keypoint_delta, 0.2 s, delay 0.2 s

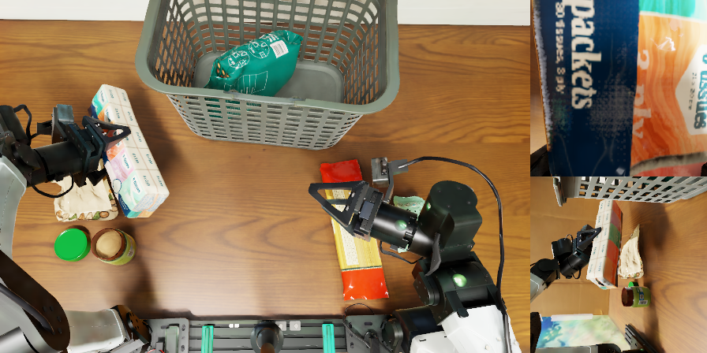R 113 572 161, -86 27 43, 32 95 5, 107. L -251 637 282, 63 57 53, 44 -82 36, 70. Camera 788, 3 94 33, 100 -3 0

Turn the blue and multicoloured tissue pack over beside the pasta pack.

R476518515499466475455483429 L539501452484478506549421534
